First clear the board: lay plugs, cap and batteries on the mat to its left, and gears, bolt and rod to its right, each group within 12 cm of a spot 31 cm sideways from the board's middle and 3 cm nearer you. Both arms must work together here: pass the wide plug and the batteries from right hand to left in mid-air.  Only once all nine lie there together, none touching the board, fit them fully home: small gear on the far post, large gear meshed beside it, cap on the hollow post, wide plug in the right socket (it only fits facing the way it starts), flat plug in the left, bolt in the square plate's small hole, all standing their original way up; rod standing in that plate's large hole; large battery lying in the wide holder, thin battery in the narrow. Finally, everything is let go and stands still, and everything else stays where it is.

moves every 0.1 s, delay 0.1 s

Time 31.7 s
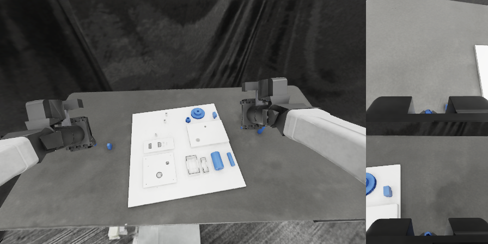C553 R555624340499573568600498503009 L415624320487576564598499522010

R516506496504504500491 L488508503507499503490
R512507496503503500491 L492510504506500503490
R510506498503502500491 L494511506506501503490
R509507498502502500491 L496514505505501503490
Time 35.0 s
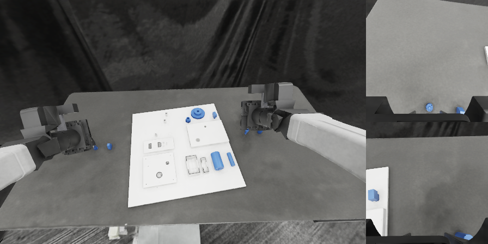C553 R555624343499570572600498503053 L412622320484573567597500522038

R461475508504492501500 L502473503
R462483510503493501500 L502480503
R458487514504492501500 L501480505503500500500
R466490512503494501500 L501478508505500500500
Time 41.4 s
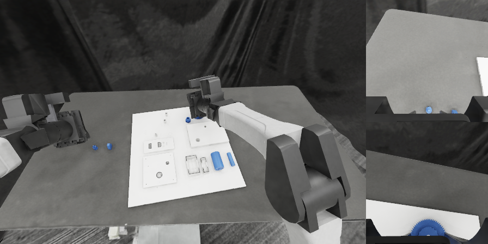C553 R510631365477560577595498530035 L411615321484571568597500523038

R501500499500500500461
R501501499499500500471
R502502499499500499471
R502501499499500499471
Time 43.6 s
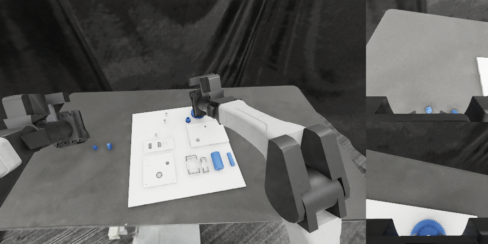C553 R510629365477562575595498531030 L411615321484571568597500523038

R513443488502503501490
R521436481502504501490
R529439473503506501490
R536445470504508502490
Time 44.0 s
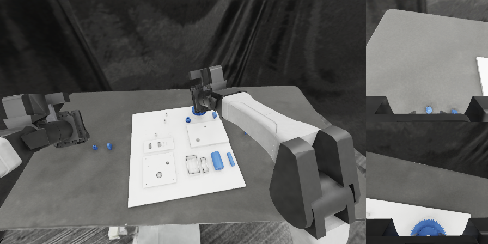C553 R512618361478563574595498530030 L411615321484571568597500523038

R540460470504509501490
R543474471503510501490
R542481472503510501490
R541481473505510502490
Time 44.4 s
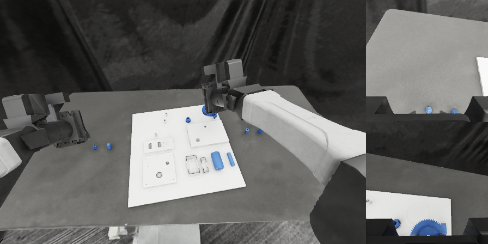C553 R525615348484567572597497524030 L411615321484571568597500523038

R530475485508509503490
R529470487511509503490
R530468487512509503490
R536471480511510503490
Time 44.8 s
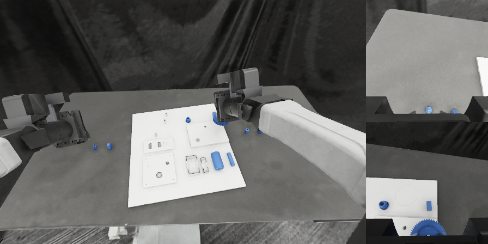C553 R533616342488568573598497520030 L411615321484571568597500523038

R530472488510509503490
R531474488511509503490
R531477485511509503490
R535482477509510502490
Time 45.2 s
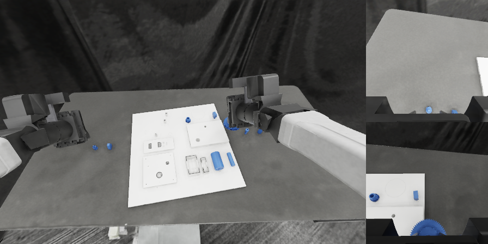C553 R542615335492567574599497513030 L411615321484571568597500523038

R528479485509508502490
R527482488510508502490
R528487486511508502490
R530493481509508502490
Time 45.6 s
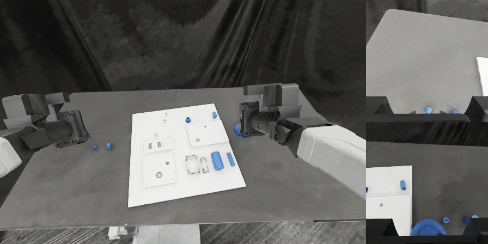C553 R551616329497567575600497507030 L411615321484571568597500523038

R530500483509508502490
R526504487510507502490
R517499494511504501490
R510502500511503501490
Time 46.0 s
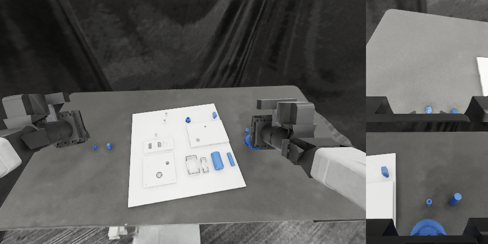C553 R560624320503569573600497499030 L411615321484571568597500523038

R506500507512502501490
R505500508512501501490
R504503507510501501490
R504506507509501501490
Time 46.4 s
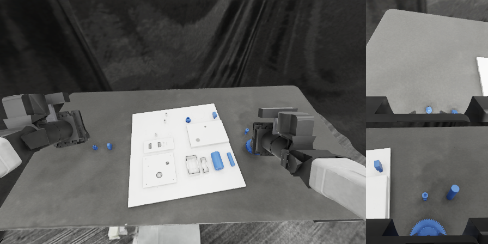C553 R561627321503565576600497498030 L411615321484571568597500523038

R503508506507501501490
R503508505506501501490
R503506504506501501490
R503504504506501501490
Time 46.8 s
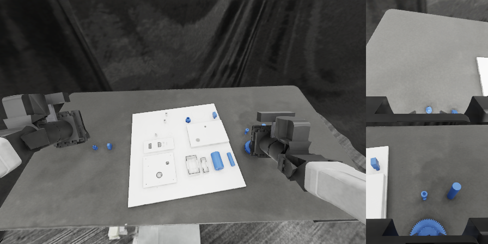C553 R561631321503564577600497498030 L411615321484571568597500523038

R503504504506501501490
R503503503505501501490
R503503502505501501490
R503502502505501501490
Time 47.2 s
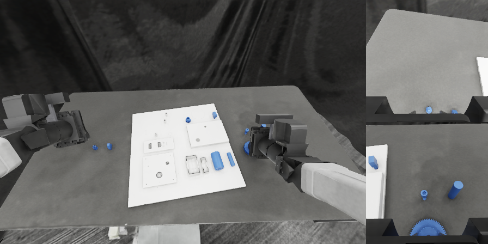C553 R561633322503563577600497498030 L411615321484571568597500523038

R503501502505501501490
R503501501504501501490
R502501500503501501490
R503500499503501501490
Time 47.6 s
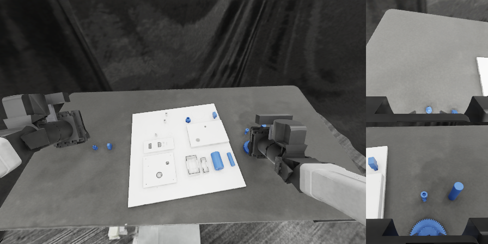C553 R561633322503562578600497498030 L411615321484571568597500523038

R503500499503501501490
R502501498503501501490
R502500498
R502500498
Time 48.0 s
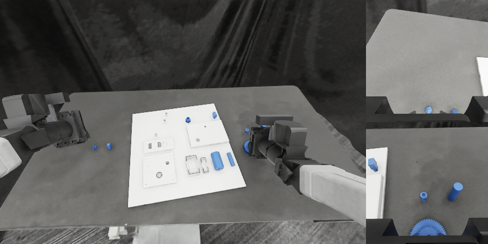C553 R561633323504560580600497498030 L411615321484571568597500523038

R501500498
R501500498
R501500498
R501500498
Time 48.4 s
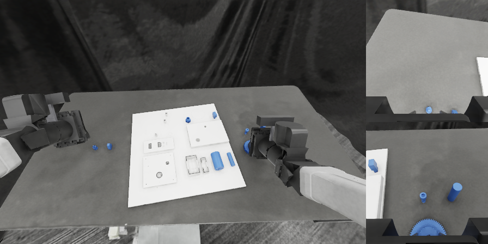C553 R561633323503560580600498498030 L411615321484571568597500523038

R501500498
R500496498499500501527
R500493498499500500527
R499482498499500500526
R496470500500499500506
R488459505500497500500
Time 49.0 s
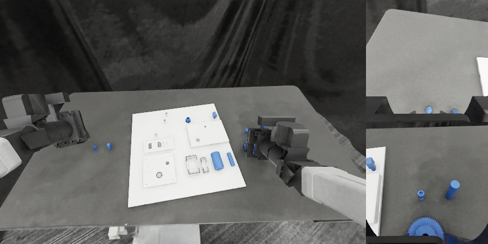C553 R562632320504563578600498497056 L411615321484571568597500523038

R480450514502496500500
R468455521502493500500
R458465521501491500500
R459478515499492500500
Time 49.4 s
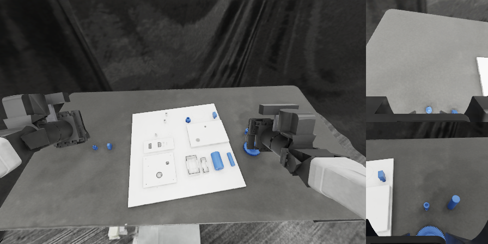C553 R556621326500560580600498502056 L411615321484571568597500523038

R460491514497492500500
R460501516496493499500
R456507519495492499500
R464505515496494499500
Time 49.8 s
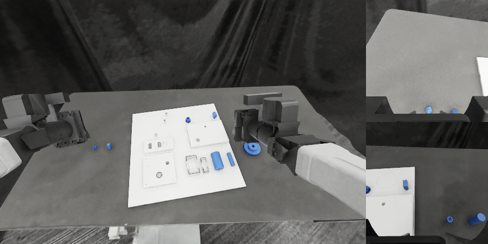C553 R542620331491562578599499513056 L411615321484571568597500523038

R465501516497494499500
R464499518498494499500
R456500523498492499500
R462501517498493499500
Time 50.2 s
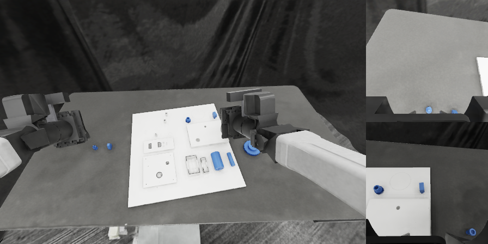C553 R534620335486563576598499519056 L411615321484571568597500523038

R461503515498493498500
R461504516498493498500
R454504520498492498500
R461503516498493498500
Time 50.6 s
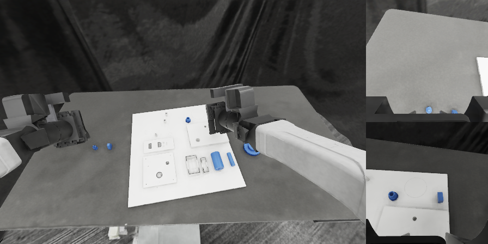C553 R523622340481564574597499526056 L411615321484571568597500523038

R464503513498493498500
R468503511498494498500
R469503512498493498500
R469504510498493498500
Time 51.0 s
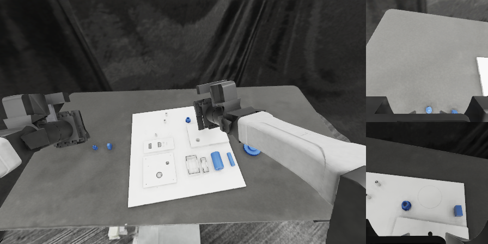C553 R515622344478565573595499530056 L411615321484571568597500523038

R474504506498494498500
R477504504498495498500
R479503503498495498500
R479503504498494498500
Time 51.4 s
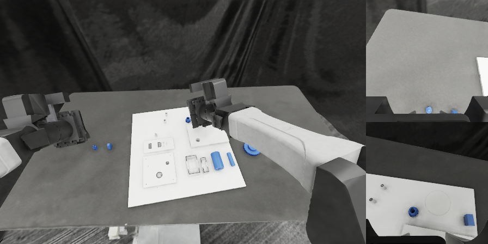C553 R510623346476566572595499533056 L411615321484571568597500523038

R478502504499494499500
R478503503499494499500
R477503503499494499500
R477503503499494499500
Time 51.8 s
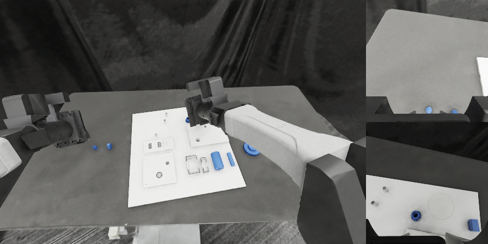C553 R508623348476566571594499534056 L411615321484571568597500523038

R480502501499494499500
R483502499499494499500
R485502499499495499500
R485501500499495499500
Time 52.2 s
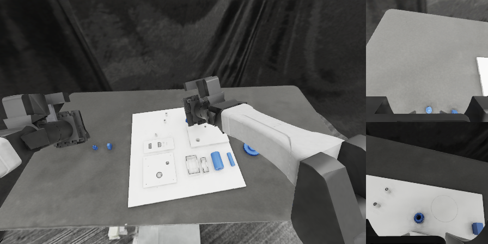C553 R507624348475566570594499535056 L411615321484571568597500523038

R485501500499495499500
R487501499500495499500
R492502497500497499500
R497502499
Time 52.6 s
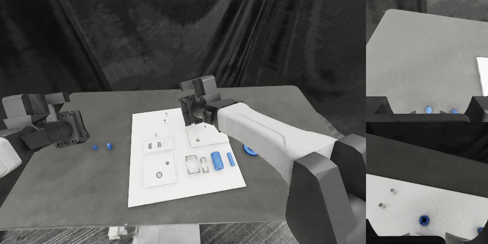C553 R503624348472566569592498538056 L411615321484571568597500523038

R501502500
R502502501
R502501501
R502499501
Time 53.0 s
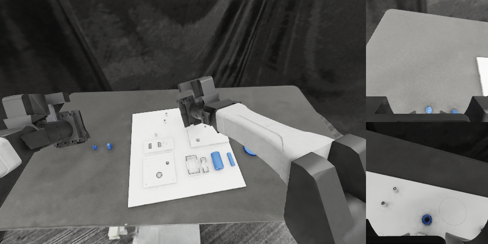C553 R503624347472567569592498539056 L411615321484571568597500523038

R501499501
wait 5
R500501503500500500480
R499502504500500500480
R497507508500500500492
R494510511500500500509
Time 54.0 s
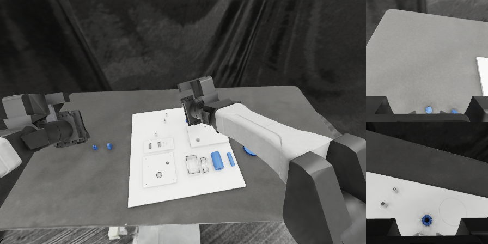C553 R502625348472567569592498539039 L411615321484571568597500523038

R496508509
R496508508
R496506508
R495504509
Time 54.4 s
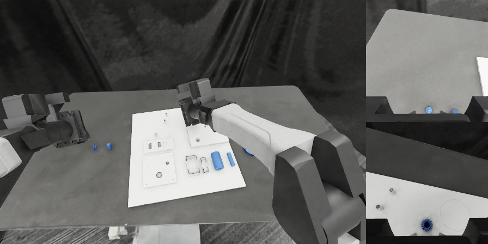C553 R501629351473568568592498539035 L411615321484571568597500523038

R495504509
R496502506
R496502507
R496503507
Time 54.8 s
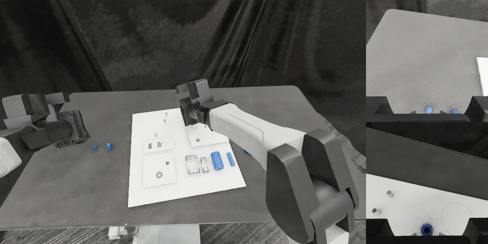C553 R501631352473568568592498539035 L411615321484571568597500523038

R495504508
R496503506
R497501504
R497498503
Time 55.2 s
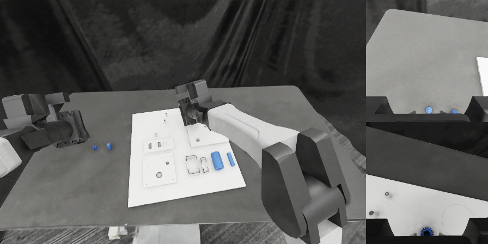C553 R500633353473568568592498539035 L411615321484571568597500523038

R497496503
R497496503
R497496503
R497496503
R497497503
R497497503
R497498502
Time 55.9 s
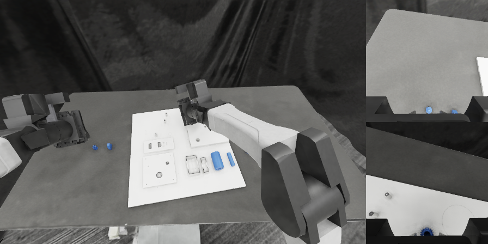C553 R500632354473568568592498539035 L411615321484571568597500523038

R498499502
R498500501
hold
hold
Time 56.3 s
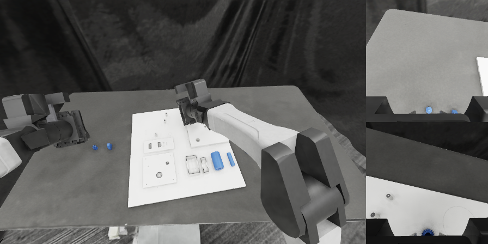C553 R499632354472567569592498539035 L411615321484571568597500523038

R500500501500500500465
R500500500500500500465
R500500500500500500478
R501500500500500500489
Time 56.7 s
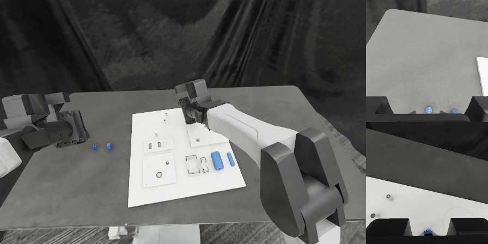C553 R499632354472567569592498539012 L411615321484571568597500523038

R500500500500500500489
R500500500500501500489
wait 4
R501498500
R501495500
R501486500
R501477500
R506466497
R513461491497502499490
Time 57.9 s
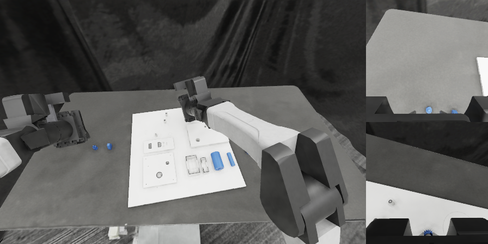C553 R498627356471564571592498539012 L411615321484571568597500523038

R527462482496505498490
R539458477496507499490
R547459473498510499490
R557465474499512499490
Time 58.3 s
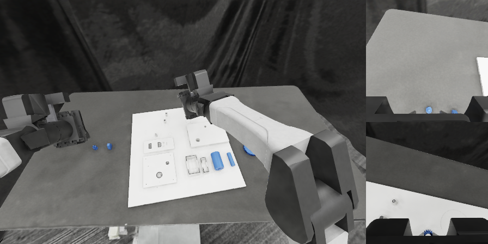C553 R502620353473566570593499537012 L411615321484571568597500523038

R560476475499513499490
R558485476498512499490
R555488478499512500490
R553485479501512500490
